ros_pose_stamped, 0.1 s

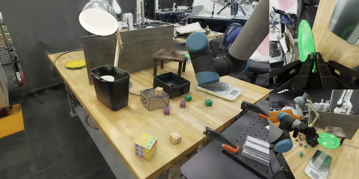R 582 -213 184, 38 -78 -49, -22 44 -87, 4. Camera 136 555 466, 69 -53 -48, -62 -79 -2
pose: {position: {x: 0.5822, y: -0.2127, z: 0.1837}, orientation: {x: -0.197, y: 0.842, z: -0.491, w: 0.109}}
gripper: {position: 0.0038}

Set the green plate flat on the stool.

pose: {position: {x: 0.6070, y: -0.2122, z: 0.2328}, orientation: {x: -0.251, y: 0.822, z: -0.490, w: 0.146}}
gripper: {position: 0.0000}
